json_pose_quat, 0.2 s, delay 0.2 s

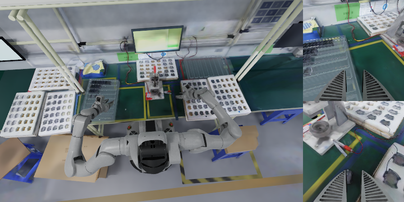R 518 -286 43, 46 35 -82, 60 -80 0, 36. L 451 317 145, 67 -25 -70, -34 -94 0, 41. Camera -167 9 1290, 46 -3 -89, -8 -100 -1
{"right": {"position": [0.518, -0.286, 0.043], "rotation": [0.094, -0.904, -0.302, -0.289], "gripper": 0.036}, "left": {"position": [0.451, 0.317, 0.145], "rotation": [0.069, 0.908, -0.161, 0.380], "gripper": 0.041}}

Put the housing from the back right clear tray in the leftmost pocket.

{"right": {"position": [0.510, -0.277, 0.043], "rotation": [0.087, -0.911, -0.262, -0.308], "gripper": 0.037}, "left": {"gripper": 0.042}}
